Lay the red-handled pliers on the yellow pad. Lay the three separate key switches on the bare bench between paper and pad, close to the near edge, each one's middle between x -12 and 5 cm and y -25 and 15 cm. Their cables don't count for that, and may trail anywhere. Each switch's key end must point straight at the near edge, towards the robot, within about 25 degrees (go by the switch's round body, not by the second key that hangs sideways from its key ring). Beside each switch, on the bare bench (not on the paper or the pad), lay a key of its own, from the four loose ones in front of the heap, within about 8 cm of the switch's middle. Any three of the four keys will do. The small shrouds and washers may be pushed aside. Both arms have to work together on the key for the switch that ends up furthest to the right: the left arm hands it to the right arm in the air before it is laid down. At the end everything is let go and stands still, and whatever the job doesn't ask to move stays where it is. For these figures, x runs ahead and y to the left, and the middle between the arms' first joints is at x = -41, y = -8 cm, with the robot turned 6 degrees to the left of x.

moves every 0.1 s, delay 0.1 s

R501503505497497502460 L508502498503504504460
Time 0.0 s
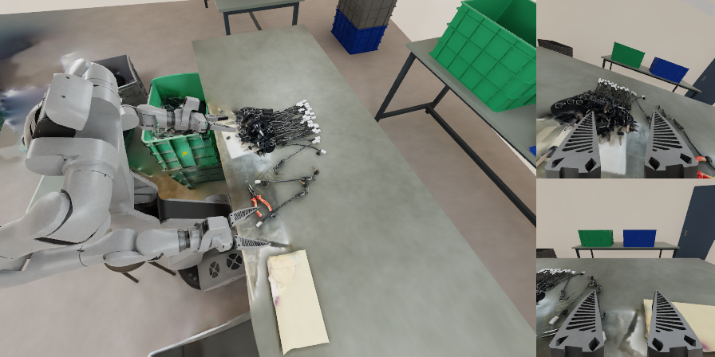C559 R500688315589536528529501404119e339649288 L462693438589538527539469414119e312650381

R502505509495494505460 L517505496507509509460
R503505513493492505467 L525503494510513510460e520548558
R504504516493491505491 L528501493510514510463e531551567
R505504516493490506500 L530501491510516509473
R506503516493490505500 L530500493510516508494
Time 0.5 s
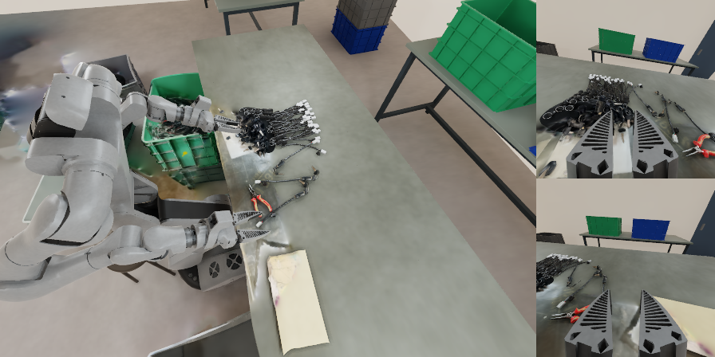C559 R500692320581548533541495409065e349661282 L470697436585550517527486405040e321667402

R506502517494489504500 L529501493510516508500
R505503517494489505500 L529502494510517508500
R506503516494489504500 L528502496510517507500
R507502516494488503500 L526504501511516508500
R506505515494488504500 L527506501511519508500e542453590
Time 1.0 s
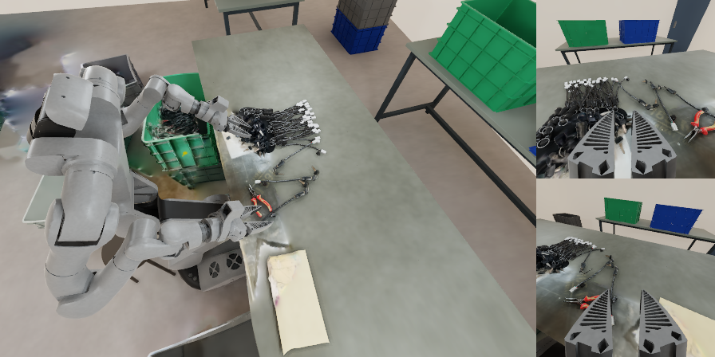C559 R502696329569559542558491419065e377679272 L483700431580560501500501400037e342672437

R506506513494489505500e568489441 L529505505512520507500e543445579
R507506510494489505500e577476435 L529503502510519505500
R507507510493487506500e579470440 L527503499508519504500
R508506511492485505500e577467449 L526502502510517503500e534438538
R510505510491486503500e568466461 L524501501511516502500e535440530
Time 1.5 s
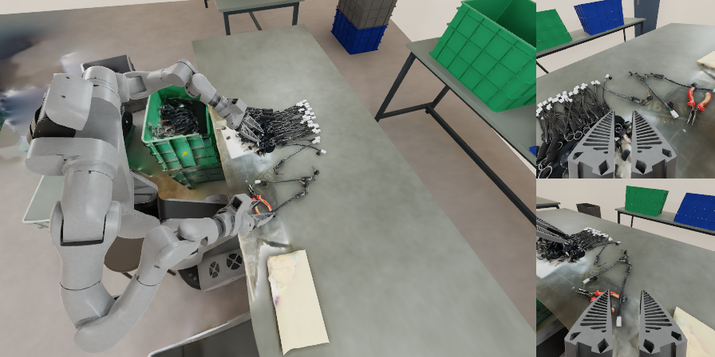C559 R501700338553567552574492434065e402675254 L496704428570569484465514407037e362649469

R511503506490489500500 L519500501513515502500
R502506510491490500500 L517498503515514501500
R502505509490491499500 L518495502515514501500
R500505509489492499500e550470491 L518493501515513501500
R504503506488492498500e552465493 L519491502516513500500
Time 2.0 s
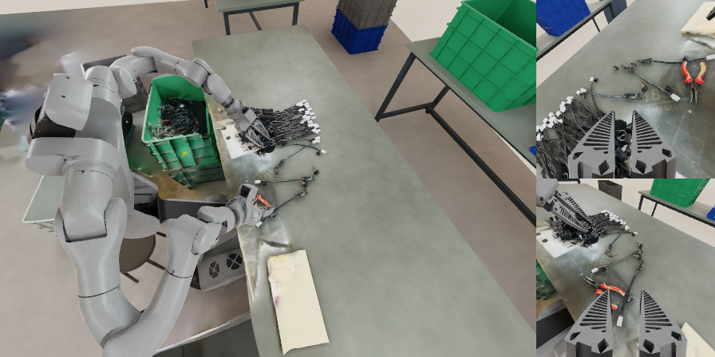C559 R500705344540577549586486452065e428664245 L501710425559578482439529426037e381630478

R508501505489492498500 L519491497515514501500
R509498507490492497500 L518492496513514502500
R508498508490491497500e549468509 L520491496513514501500
R510496508490491497500e549465511 L519493496513515501500
R516491510491492496500 L518493494512515502500
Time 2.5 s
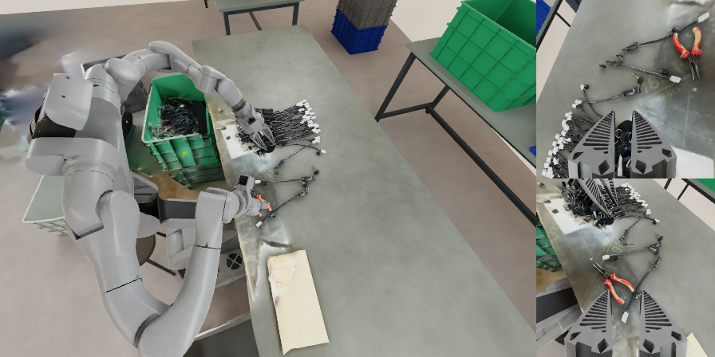C559 R495712348529587539594481471065e452650246 L506713424549586489421539453037e400625478

R517489513492492496500 L519493494512516502500
R513491514492491497500 L518495493511516503500
R512492515492490498500 L517496492511516503500
R511492515493490498500 L516497492511516504500
R511492516493490498500 L515499491510517505500
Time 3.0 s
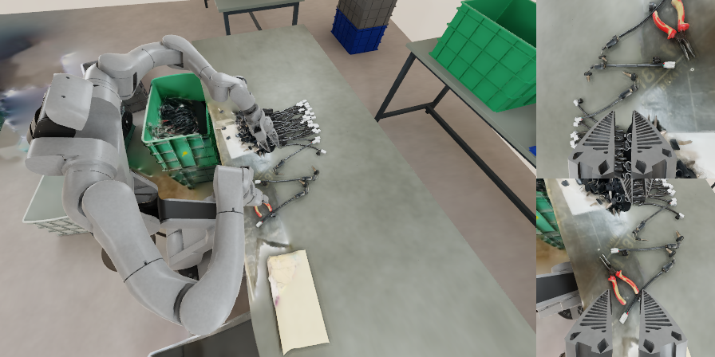C559 R495715353522593528597479491065e471637257 L511715421539592495409538486037e416618474

R505498515492489500500 L516499492509517504500
R506498516493489500500 L514501492509518505500
R502500515493489501500 L512503492509518506500
R500502514493489502500 L512503492509518506500e529478480
R499503513492489502500 L512504492509518506500e529476477
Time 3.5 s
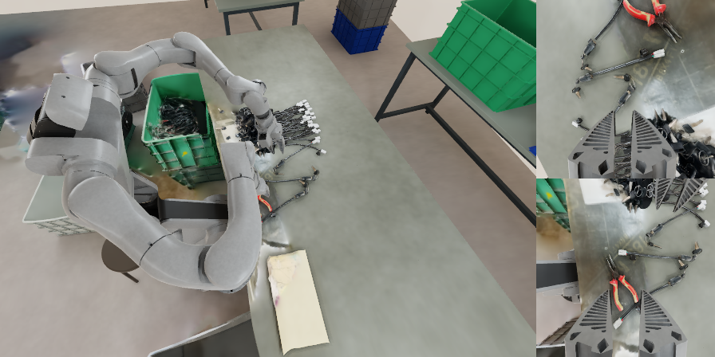C559 R494717359515597518598483512065e483625271 L516718418527596500406527521037e429613466

R498505511492489503500e514474530 L516497492508518505500
R499506511493489503500e511471529 L512501491507518506500
R503499510497493501500 L507502495504511504500
R502500508497494501500 L504504497504510504500e515483482
R501506504496493502500 L501507499505511505500e517480478
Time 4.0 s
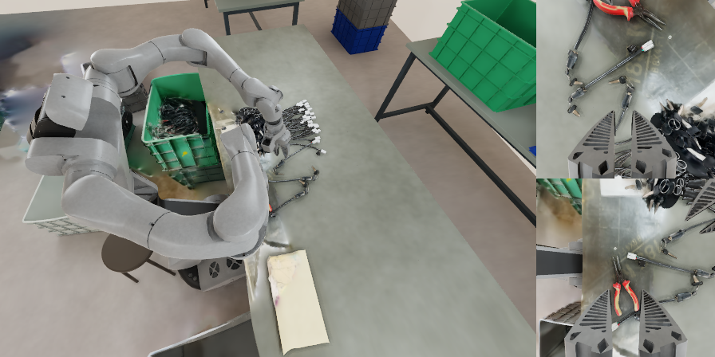C559 R493720363507599509595491530065e488614284 L520721415518598505413514547037e440606456

R500506504496493502500e504475518 L508499497504511503500
R501504503497494502500e503474515 L505500497503509503500
R504500506498495501500 L499505499502508504500
R504502503498496501500 L499506500502508504500e510488483
R501505501498496502500 L499506501503507504500e511486481
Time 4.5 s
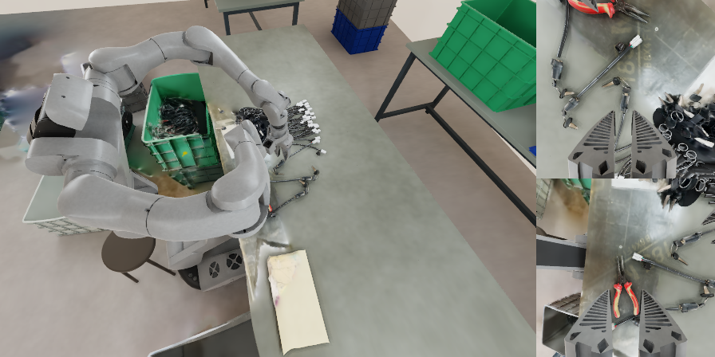C559 R492723364502600503592497540065e490606290 L520724415512599508421504562037e446601449

R501505501498495502500e500489511 L506498498503507502500
R501503500498497501500e500489509 L503500497501505501500
R503499503
Le501494496
Le501494496
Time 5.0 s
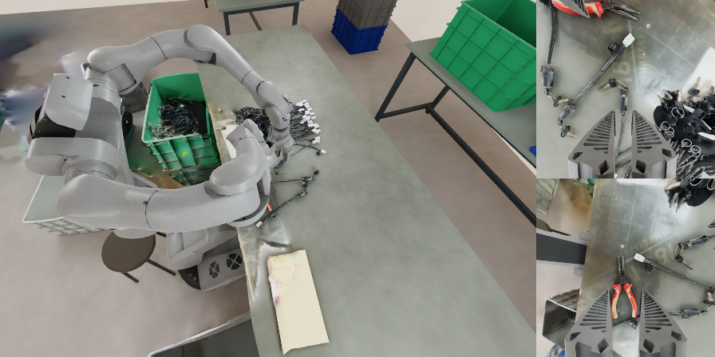C559 R493725364500600500589499545065e490603294 L521725414509599510426500568037e449598443

L502497499
R499500498
L498501501
hold
hold
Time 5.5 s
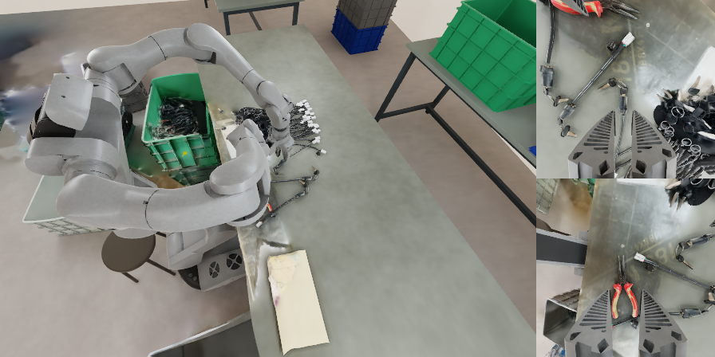C559 R493725364500600500590500545065e490603294 L521724414510599510426500568037e449597443

hold
hold
hold
R500508497500497500500 L498508497
R499514495500495500500 L497515494500502500500
R499514496500495500500 L496517494
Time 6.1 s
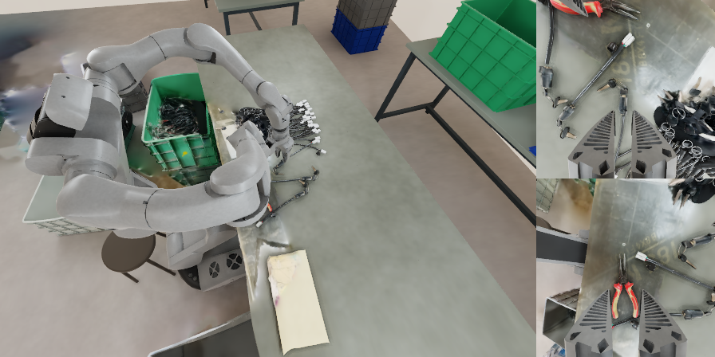C559 R493727363500600500589500546065e490604294 L521726414510599509427501568037e449597442

R498512497500495500500 L497514496e504500491
R499510498501496500500 L498511498501502500500e504497491
R499509499 L503504498
R499508499 L503504499
R500507500 L501505501
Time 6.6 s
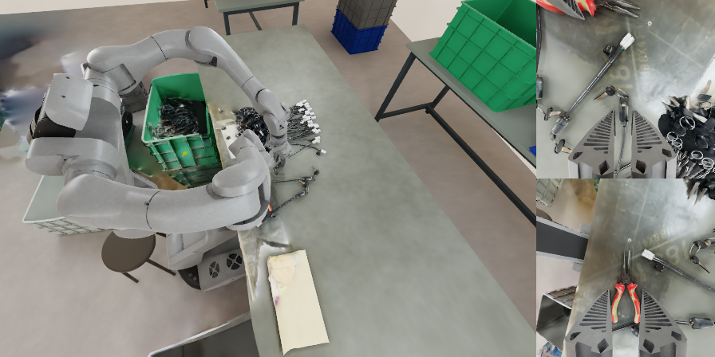C559 R492732361499600500586500551065e490605292 L520731412510599510429500570037e451599439

R502506501 L500506501
R503506501 L501506502
R502507501 L501507502e503498493
R502505501 L501505502e503496493
R502503501 L502499500
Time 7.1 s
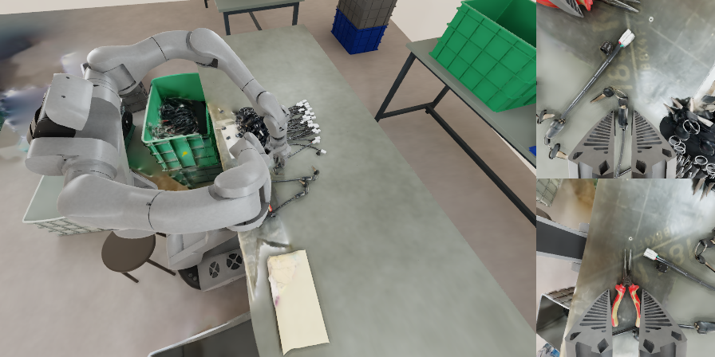C559 R492735361499600500586501551065e490607292 L519734412509599510429500570037e452599438

R502501501 L502500500
R502501501
R502501501
hold
hold
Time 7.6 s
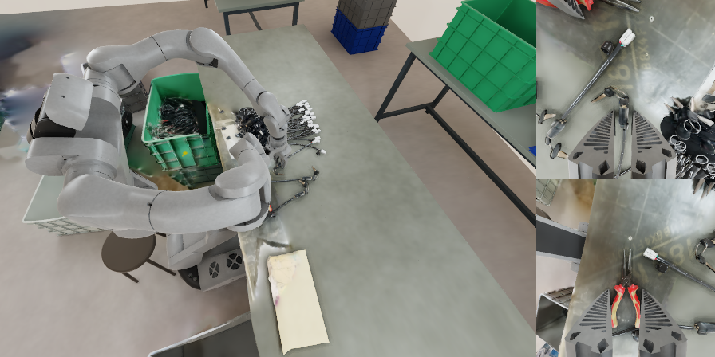C559 R492735361500600501586500551065e490607292 L520734412510599510429500570037e452599437

hold
R500500500500499499460 L500500500500500500463
R500500500500499500460 L500500500500500500463
R500500499499500500460 L500500500500500500482
R500500500499500500461 L500500500500500500482
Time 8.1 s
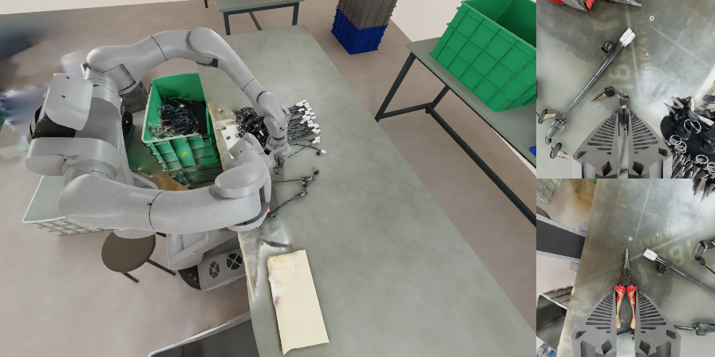C559 R492735362500600501585500552041e490607292 L520734412510599510429500570018e452598437

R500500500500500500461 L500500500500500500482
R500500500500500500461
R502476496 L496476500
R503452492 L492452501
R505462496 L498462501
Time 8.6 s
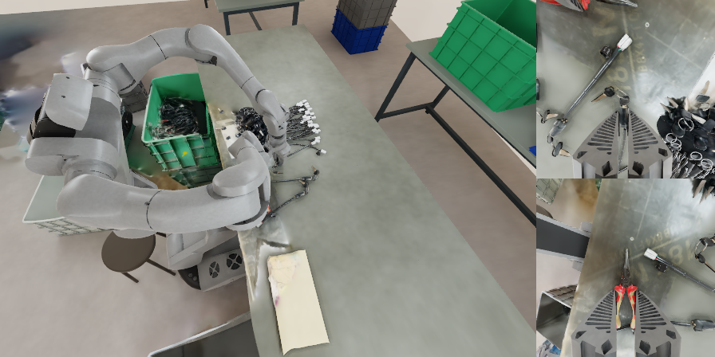C559 R492730360499600500585501553033e490605292 L518729412509599510429499571018e451596438

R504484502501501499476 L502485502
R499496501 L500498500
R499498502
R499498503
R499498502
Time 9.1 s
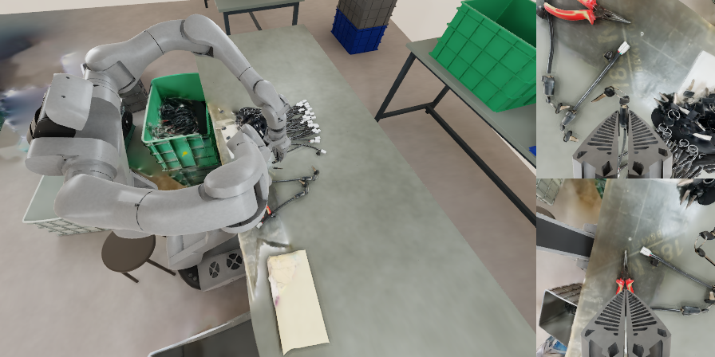C559 R493724359500600500585500552000e489599289 L518723412510599510429500570018e449591440

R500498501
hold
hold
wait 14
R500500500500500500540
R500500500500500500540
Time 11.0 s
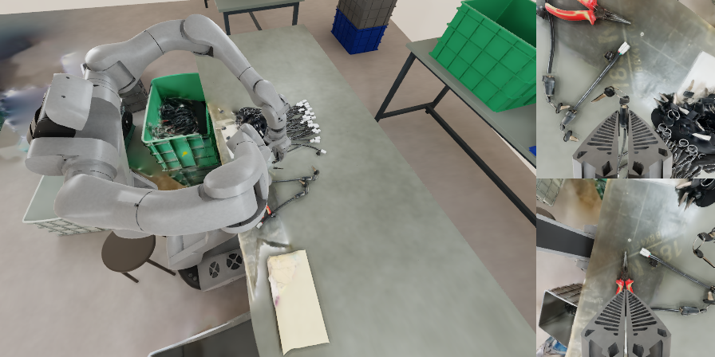C559 R493723359500600500585500552007e489599289 L518722412510599510429500570018e449591440

R500500500500500500540
R500500500500500500528
R500500500500500500517
R500500500500500500506
hold
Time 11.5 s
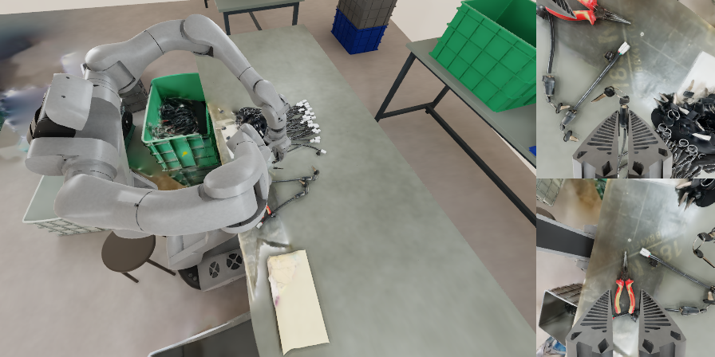C559 R493723359500600500585500552062e489599289 L518722412510599510429500570018e449591440

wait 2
R499510500
R499518501500499500500
R499521500
R500519499500498500500
R500515498
